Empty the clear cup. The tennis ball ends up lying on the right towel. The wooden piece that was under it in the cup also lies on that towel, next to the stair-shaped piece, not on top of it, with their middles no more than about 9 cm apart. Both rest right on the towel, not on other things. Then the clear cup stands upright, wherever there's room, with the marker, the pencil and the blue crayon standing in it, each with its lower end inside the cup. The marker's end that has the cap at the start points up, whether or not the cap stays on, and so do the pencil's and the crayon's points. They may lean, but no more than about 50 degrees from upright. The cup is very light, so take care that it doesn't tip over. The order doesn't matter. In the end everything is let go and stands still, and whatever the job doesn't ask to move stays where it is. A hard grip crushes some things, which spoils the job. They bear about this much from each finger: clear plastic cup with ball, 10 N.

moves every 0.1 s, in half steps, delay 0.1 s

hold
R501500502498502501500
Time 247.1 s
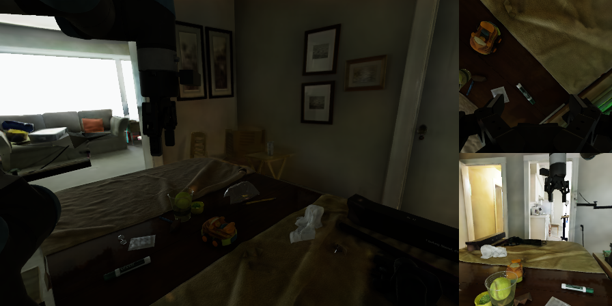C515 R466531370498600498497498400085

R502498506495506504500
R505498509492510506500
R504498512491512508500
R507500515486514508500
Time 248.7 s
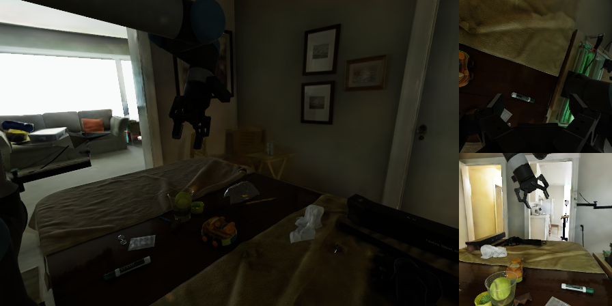C515 R474533393483586452457450425085

R501536581458512477500
R498540587459510474500
R492546589461508470500
R487550592462506466500
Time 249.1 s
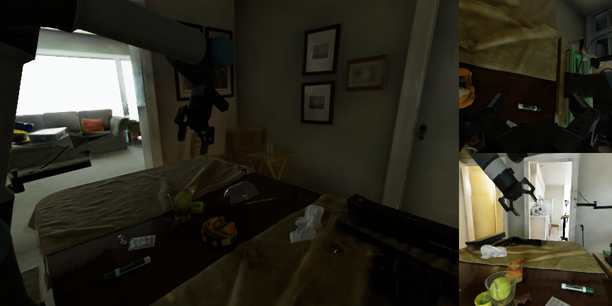C515 R475539408490573433443440444085

R481556595464502462500
R475560594467500459500
R468564595472496458500
R463566591473494457500
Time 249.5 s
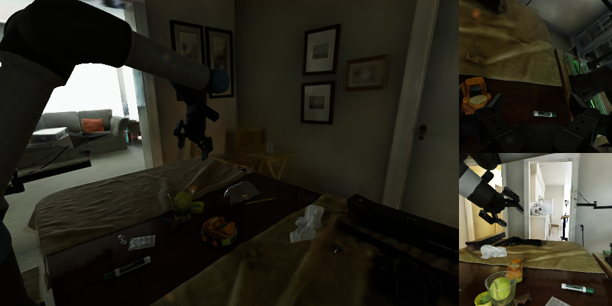C515 R471549425505558418428446457085

R459570589478490456500
R452572584481490457500
R449572580485486458500
R446572574486486460500
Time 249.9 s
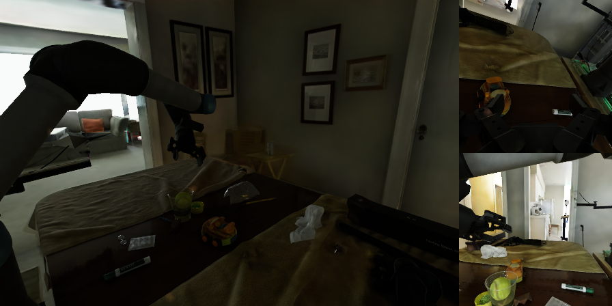C515 R464561442524543413417462459085

R447572568490484462500
R446570561491484463500
R446566554494484467500
R448562547496484470500
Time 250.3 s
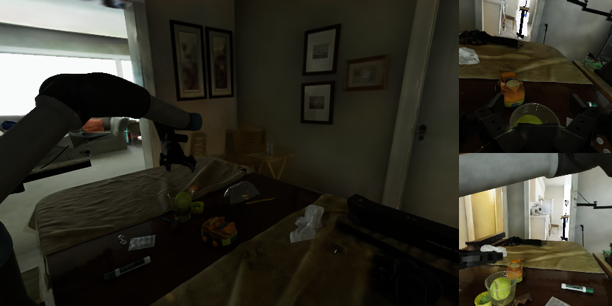C515 R454573454541530414414480452085

R451558542499484473500
R458552534500486477500
R463544527498488481500
R469536519499490486500
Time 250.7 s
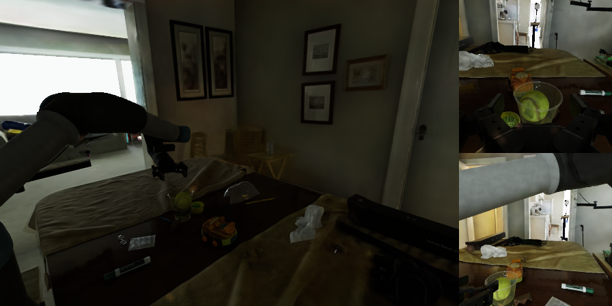C515 R446582462553521418417495445085

R476528514498492488500
R485520507499496493500
R494512502
R497506500
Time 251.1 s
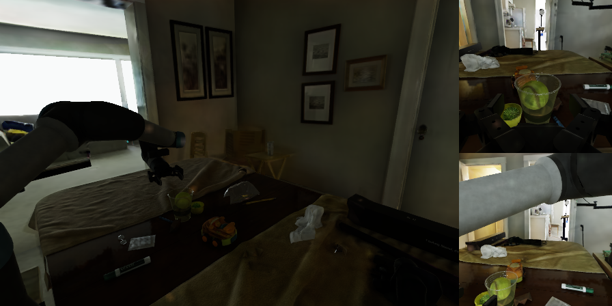C515 R442586464558518420419500441085

R499504498
R497504497
R497504497
R499504498
hold
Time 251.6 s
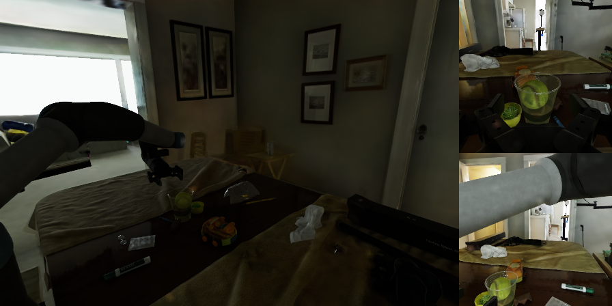C515 R442587464558517420419500441085

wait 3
R503512495500498500500
R513538482500494500500
R525566464500490500500
R535576451501488502500
R533568448501488502500
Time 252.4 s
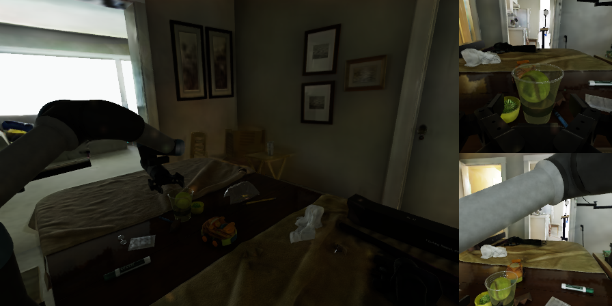C515 R444596460561517423422500438085

R524544460501492502500
R512516480
R507498497
R504490502
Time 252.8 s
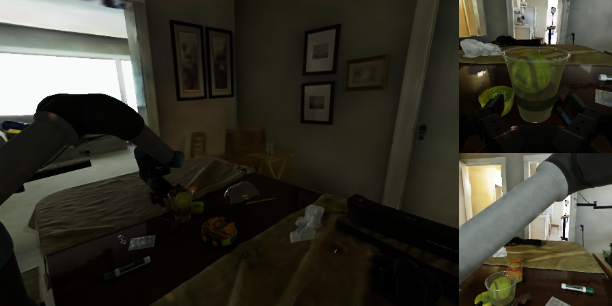C515 R448605453565517426425499434085

R504490502
R504492502
R504492502
R503494500
R501496502
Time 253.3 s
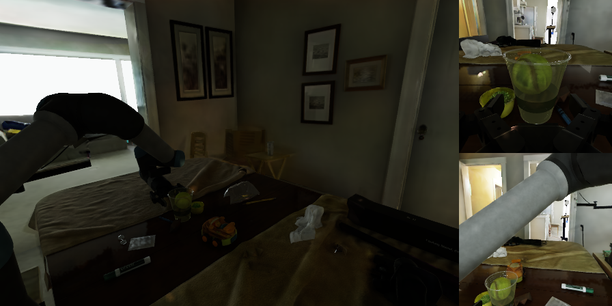C515 R448604454565517426425499434085

hold
hold
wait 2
R508504491
R516508482
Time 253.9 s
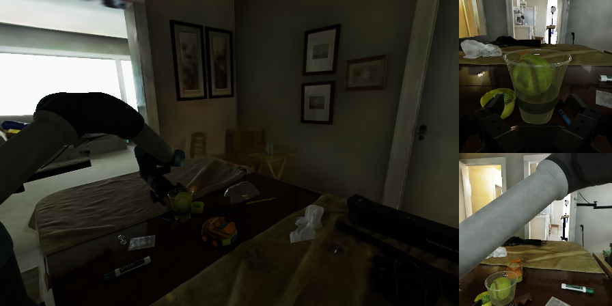C515 R448603454565518426425499434085

R521508475
R513506484
R513502484
R516502482
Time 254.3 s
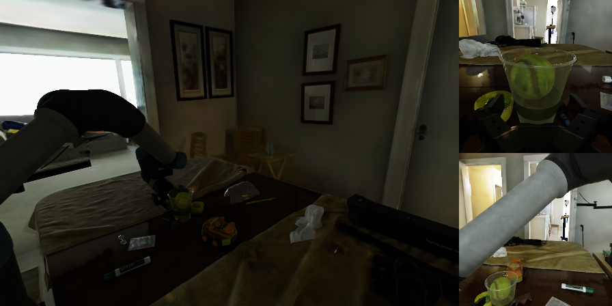C515 R451605450565518426425499434085

R521502475
R521502475
R513500484
R513500484
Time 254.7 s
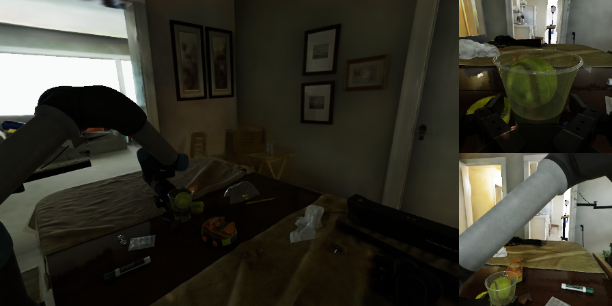C515 R455605446565518426425499434085

R513500484
R514498486
R508496494
R503450497
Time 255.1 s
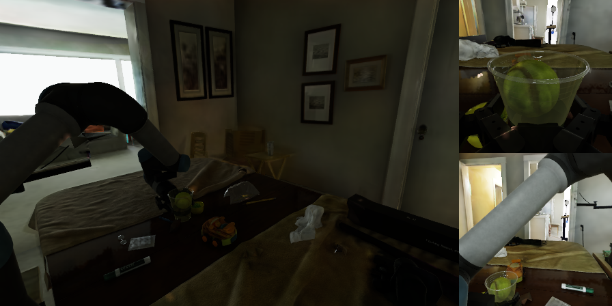C515 R457605444565518426425499434085

R500406497
R500370500
R500370500
R500378500
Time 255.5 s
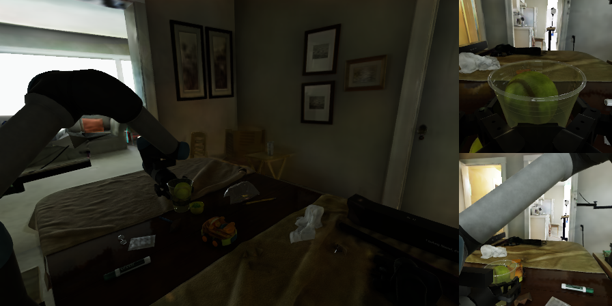C515 R457589444565518426425499434085

R500386500
R500432500
R500470500
hold
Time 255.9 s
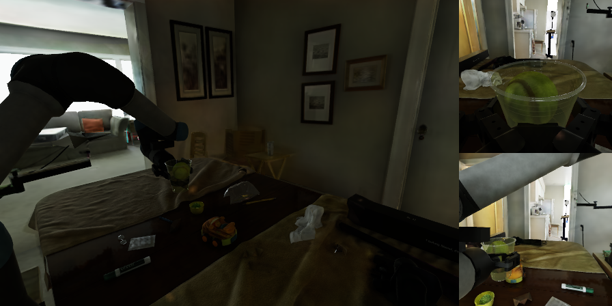C515 R457572444565518426425499434085

hold
R502498496500502500500
R509500485501510502500
R519502467501522504500
R530504448500536510500
R535506431501546514500
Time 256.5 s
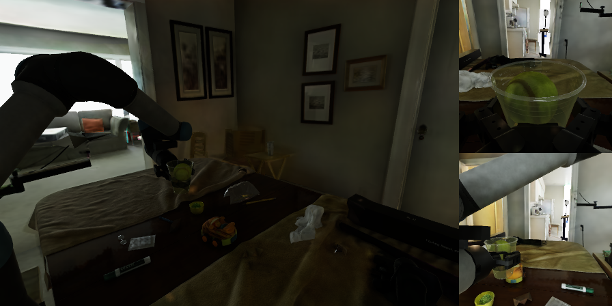C515 R459572440558519420419498441085

R535506423503556516500
R533506417507566518500
R532506415509574521500
R529508421512580524500
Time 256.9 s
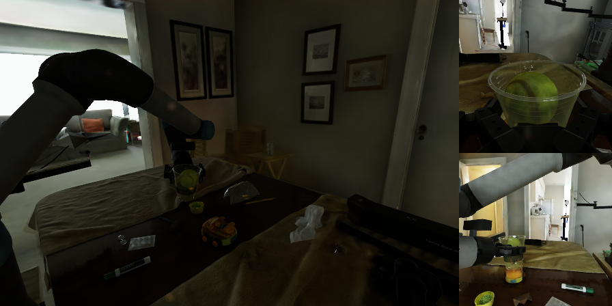C515 R466573425523525406404489474085

R526506430513584526500
R525504442517590525500
R531500455523592525500
R537496470526594523500
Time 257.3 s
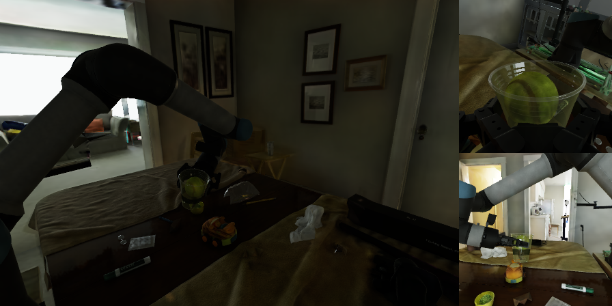C515 R471574413466533412407474526085

R550492486530594522500
R564488497532596518500
R582482503535596515500
R601476504534594511500
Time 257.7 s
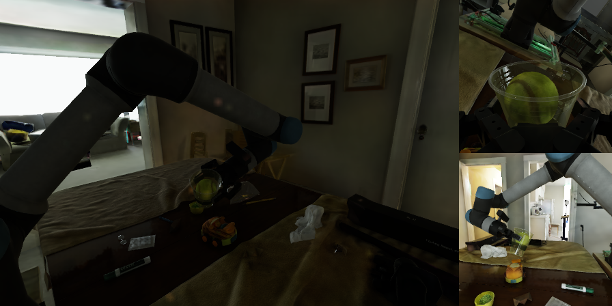C515 R482572410416539463447451569085

R618472503536590507500
R631468497535584502500
R639466488536580500500
R642464476532574498500
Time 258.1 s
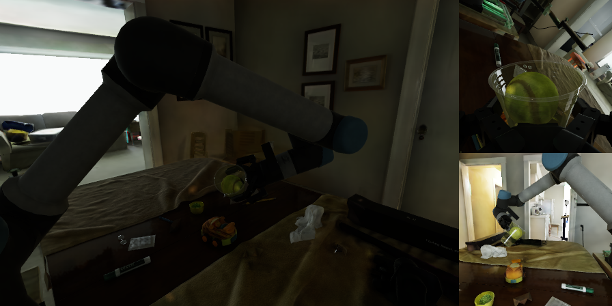C515 R502568410409538515485435575085

R639464468529568495500
R628464461525560493500
R614466460521552494500
R594472461516542495500
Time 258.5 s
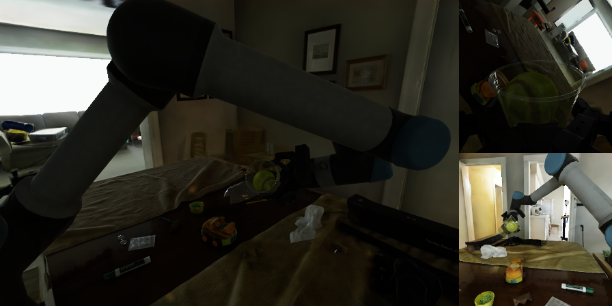C515 R529561403428533561515422560085

R572480468512530496500
R543488481507518497500
R519494492503508497500
R504500499
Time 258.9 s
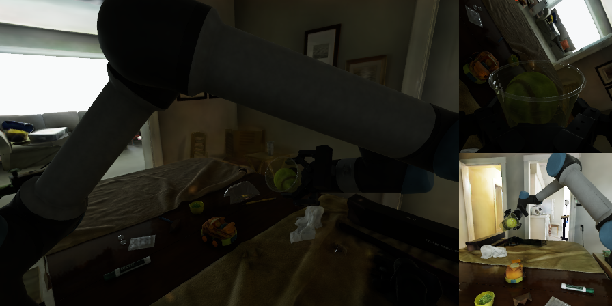C515 R539558398438531572521418554085

hold
hold
hold
R502526499503500497500
R507590497511500488500
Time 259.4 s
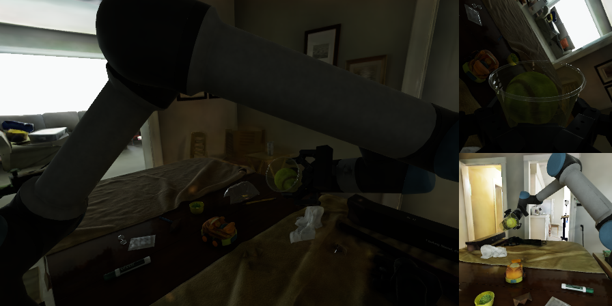C515 R539558398438531572521418553085

R505666493521500478500
R495712491526500472500
R482704491524500473500
R481646492518500481500
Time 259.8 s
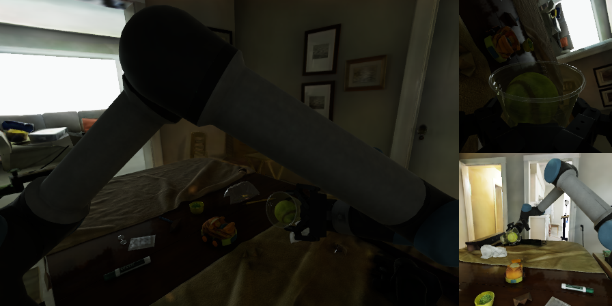C515 R539586397443530576509410543085

R488572497509500492500
R494522499
R498506501
R498506501
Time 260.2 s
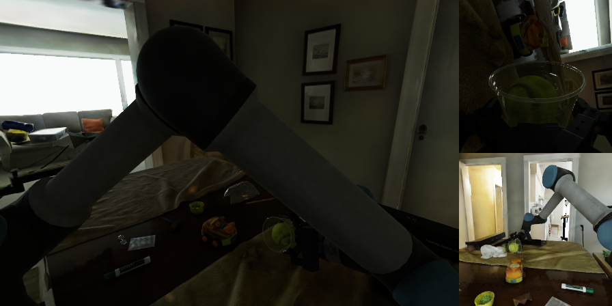C515 R537599396444529578503407537085

R498506501
R498504501
hold
hold
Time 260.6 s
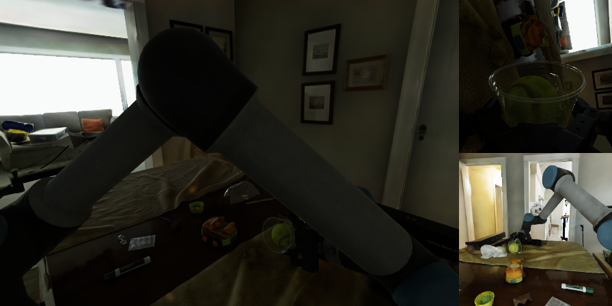C515 R537600396444529578503407537085

R497504500507500492500
R495508497513500484500
R495506494516500482500
R498498494513500484500
R499494496510500487500
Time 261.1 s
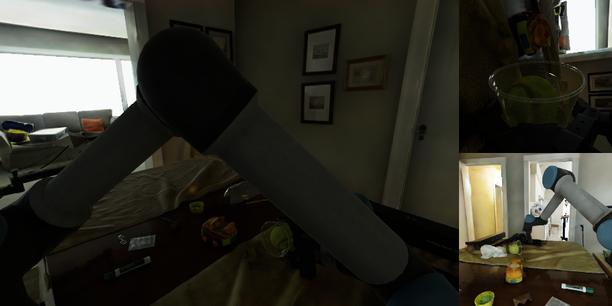C515 R536601396446528580496405530085

R497494497508500488500
R499494496508502488500
R499492496508502488500
R499492496508500488500
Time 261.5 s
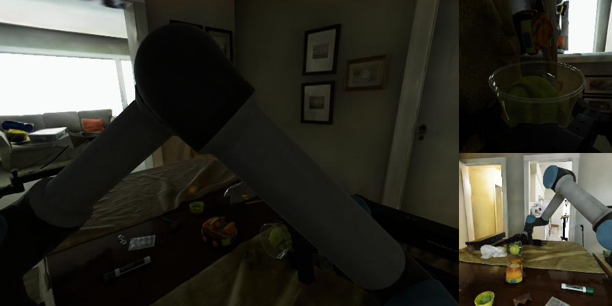C515 R535602395449526582489404525085

R499492496507500489500
R499492496508500491500
R499490496508500491500
R499490496508500491500
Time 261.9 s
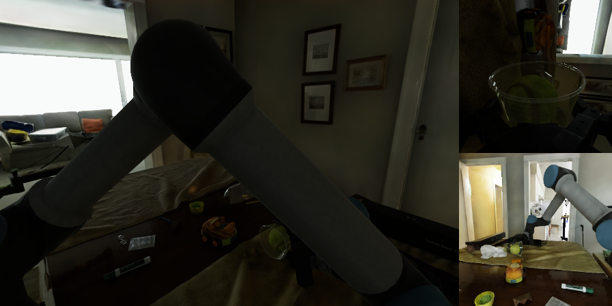C515 R535601395450525583484403520085

R499492496505500491500
R498492494507502489500
R498492494510500487500
R497490493512500486500
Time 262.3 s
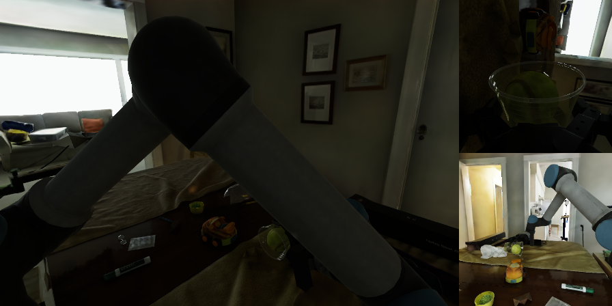C515 R534601394452524584478404515085

R498490494510500487500
R499492496507502492500
R501494494507500492500
R499494496507500492500
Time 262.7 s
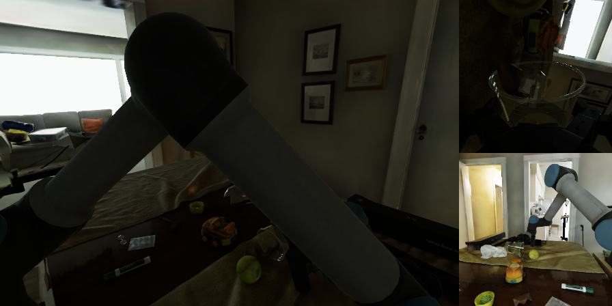C515 R533600394453522586472404509085

R498494494507500489500
R499494496507500492500
R498492494505500491500
R499492496507500492500
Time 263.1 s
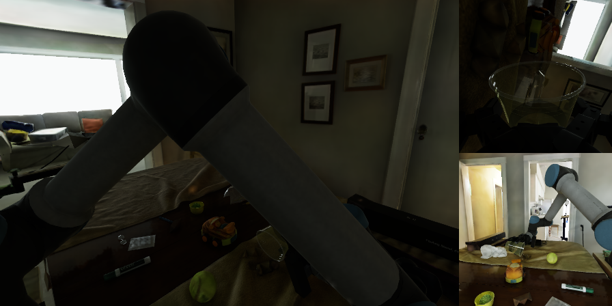C515 R533600393454521586467406505085

R499494496505502493500
R499492496507500492500
R498492494507500489500
R498490494505500491500
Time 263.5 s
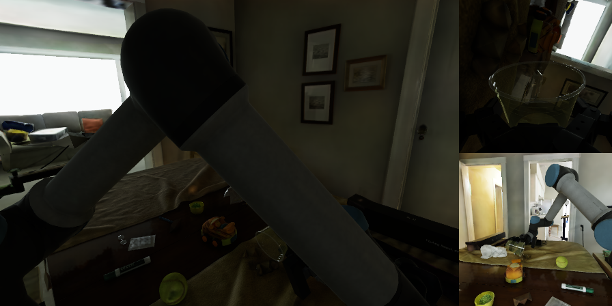C515 R532600393455519587463407502085

R500492497
R502494499
R502494499
R502494499
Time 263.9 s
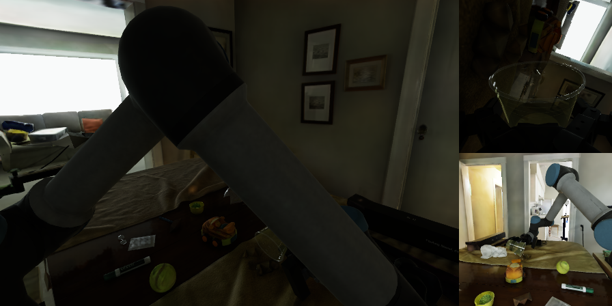C515 R532599392456519588461408500085

R502494499
R502496499
hold
hold
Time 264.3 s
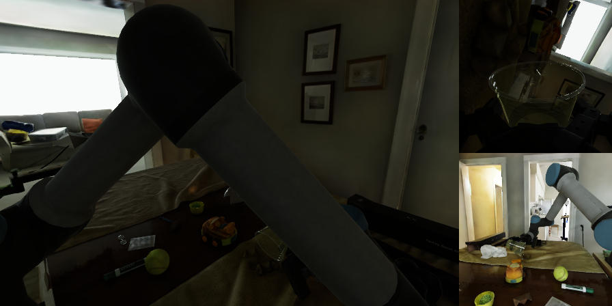C515 R532599392456519588461408500085

hold
hold
hold
hold
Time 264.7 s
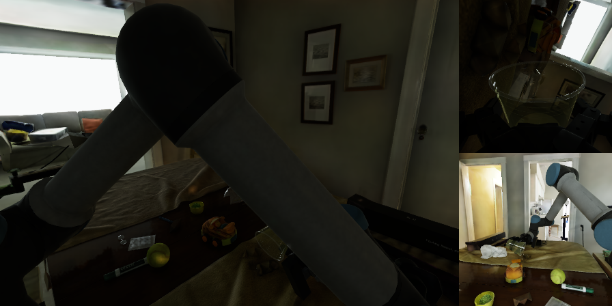C515 R532599392456519588460408500085

hold
hold
hold
hold
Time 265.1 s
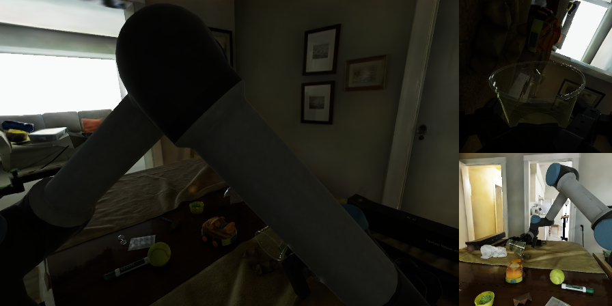C515 R532599392456519588460408500085

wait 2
R505462503489490493500
R509422508477482488500
R513392510469474484500
R512392511469474484500
R513394513469474484500
